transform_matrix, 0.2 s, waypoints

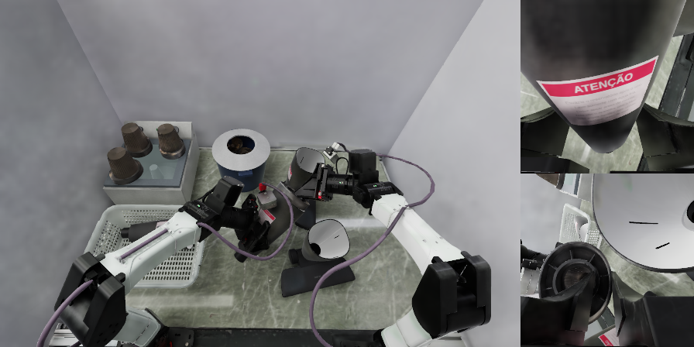R 382 -75 237, 36 84 -42, 34 -53 -77, 24. L 272 34 164, 17 -76 -62, -88 -41 26, 82. Camera -60 33 867, 63 2 -78, 6 -100 2
right matrix: 0.869 0.342 0.357 0.382 -0.134 -0.534 0.835 -0.075 0.476 -0.774 -0.418 0.237; gripper: 0.024
left matrix: 0.451 -0.875 0.175 0.272 -0.497 -0.409 -0.765 0.034 0.741 0.258 -0.620 0.164; gripper: 0.082

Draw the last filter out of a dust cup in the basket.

right matrix: 0.872 0.339 0.352 0.398 -0.133 -0.530 0.838 -0.094 0.471 -0.778 -0.417 0.261; gripper: 0.000
left matrix: 0.445 -0.878 0.174 0.272 -0.496 -0.404 -0.769 0.032 0.745 0.256 -0.615 0.165; gripper: 0.041
